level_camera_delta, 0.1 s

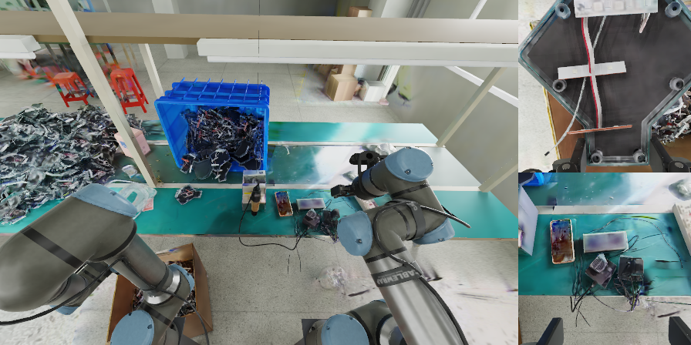R 315 561 445, 0 89 45, 100 -1 1, 88. L -602 998 342, 0 100 0, 99 0 16, 55. Camera 967, 1 71 70, 100 -1 0

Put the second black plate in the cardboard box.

L481560501500500500459
